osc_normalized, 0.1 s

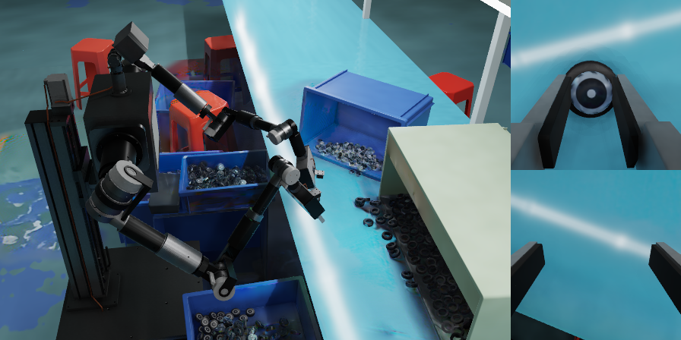R 588 -213 96, 50 19 -85, 36 -93 0, 57. L 635 -21 33, 33 -8 -94, -24 -97 0, 21. Camera 212 -1491 1172, 11 82 -56, 99 -14 0

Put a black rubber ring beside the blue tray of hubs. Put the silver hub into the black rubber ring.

[0.000, 0.000, 0.000, 0.000, 0.000, 0.000, -0.35, 0.000, -0.003, -0.001, 0.000, 0.000, 0.000, 0.78]
